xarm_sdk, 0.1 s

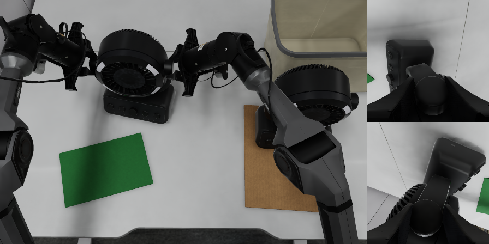R 499 48 179, 29 61 -74, -94 4 -34, 39. L 510 265 179, 33 -28 -90, 93 -6 35, 40. Camera 0 3 854, 45 2 -89, 2 -100 -2
right.set_servo_cartesian([498.6, 48.5, 179.0, -155.6, 35.8, -77.8])
right.set_gripper_position(337)
left.set_servo_cartesian([509.9, 264.8, 179.0, 158.6, 13.9, 81.1])
left.set_gripper_position(339)

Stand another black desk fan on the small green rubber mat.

right.set_servo_cartesian([497.4, 49.0, 200.3, -152.9, 36.4, -76.2])
right.set_gripper_position(167)
left.set_servo_cartesian([509.2, 264.6, 201.3, 156.9, 13.3, 80.8])
left.set_gripper_position(170)
